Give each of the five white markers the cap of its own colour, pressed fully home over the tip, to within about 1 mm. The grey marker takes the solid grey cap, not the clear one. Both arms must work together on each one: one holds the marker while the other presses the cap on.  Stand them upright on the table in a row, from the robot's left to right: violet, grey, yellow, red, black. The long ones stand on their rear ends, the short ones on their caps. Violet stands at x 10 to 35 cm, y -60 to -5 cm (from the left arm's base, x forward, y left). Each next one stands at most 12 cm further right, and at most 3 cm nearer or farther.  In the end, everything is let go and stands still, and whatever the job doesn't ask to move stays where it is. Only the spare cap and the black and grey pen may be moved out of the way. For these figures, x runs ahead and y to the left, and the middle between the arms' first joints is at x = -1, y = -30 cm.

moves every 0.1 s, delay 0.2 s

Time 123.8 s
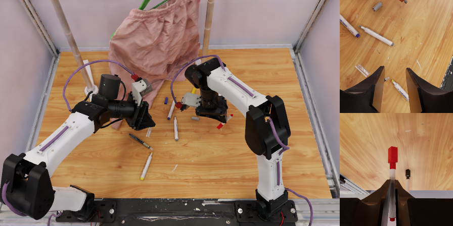C560 R544718367523597490516507599008 L477705360579556525548469418033

R527507508505488484493 L492520507486486509500
R526508505504488483493 L493519507487487508500
R522505503503490485493 L495516505489489507500
R517504503503492488493 L495515504490490507500
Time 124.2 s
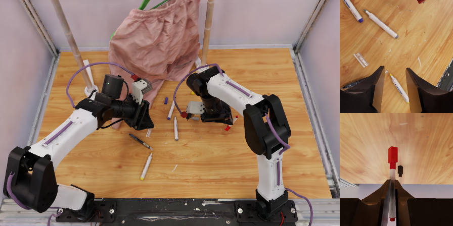C560 R550723368534594494507504600008 L476709361573563526559462428033

R513505502503494490493 L496513504491491506500
R511506500502494491493 L496512505492492506500
R510507499501494491493 L496512504492492506500
R509507499500494491493 L496512503492492506500
